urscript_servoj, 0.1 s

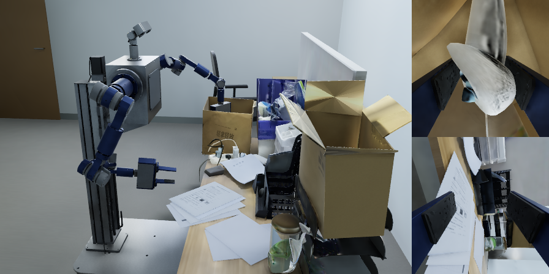R joints -117 85 11 -77 -115 75 30, 178 -77 108, 97 20 -13, 16 -14 98, 64. L joints -113 -15 145 -71 94 -56 47, 359 673 102, 0 0 -100, 63 78 0, 52. Camera 520 -1775 940, -10 93 -34, 99 10 0
servoj([-2.0379, 1.4776, 0.1932, -1.3493, -2.0111, 1.3085, 0.5187]) # right
rq_move(65) # right
servoj([-1.9755, -0.2650, 2.5295, -1.2383, 1.6434, -0.9844, 0.8133]) # left
rq_move(102) # left

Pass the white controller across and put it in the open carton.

servoj([-2.0359, 1.4793, 0.1948, -1.3614, -2.0057, 1.3010, 0.5105]) # right
rq_move(63) # right
servoj([-1.9326, -0.3095, 2.4883, -1.2053, 1.6801, -0.9716, 0.8202]) # left
rq_move(223) # left
